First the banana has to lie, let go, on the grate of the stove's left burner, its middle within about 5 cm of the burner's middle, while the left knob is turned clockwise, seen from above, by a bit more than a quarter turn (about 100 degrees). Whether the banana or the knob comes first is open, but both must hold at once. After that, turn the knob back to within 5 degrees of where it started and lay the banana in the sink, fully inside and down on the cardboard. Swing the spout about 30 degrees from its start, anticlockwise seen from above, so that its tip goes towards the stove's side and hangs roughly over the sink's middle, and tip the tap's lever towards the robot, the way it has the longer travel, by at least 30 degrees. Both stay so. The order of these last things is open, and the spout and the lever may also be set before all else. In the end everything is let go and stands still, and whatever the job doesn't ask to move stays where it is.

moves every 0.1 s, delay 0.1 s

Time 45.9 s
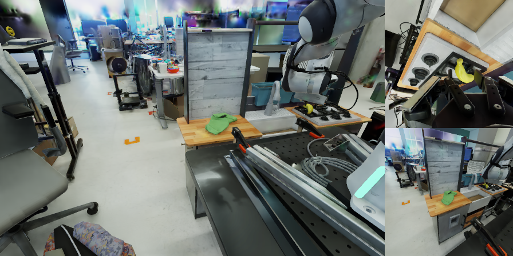C528 R667602501537583541427499568045e596491392

R502497501
R501497502
R501498502
hold
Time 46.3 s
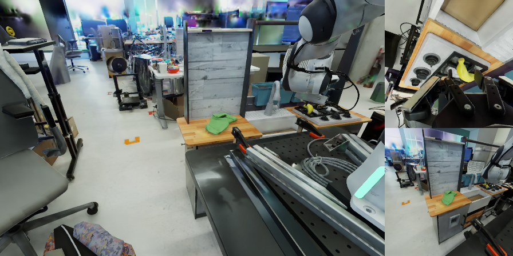C528 R668602501537583541428498569045e596491392

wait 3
R502501499e500502500
R506503497500502499500e500504500
R511506494500504497500e500508499
R518510490501507496500e499513499
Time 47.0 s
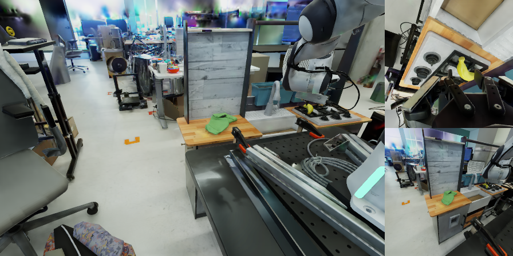C528 R668601500537583541428498569045e596491392

R523513487502510494500e499518498
R527516485503511492500e498523498
R528517485504512491500e498526497
R528517485505512491500e498528496
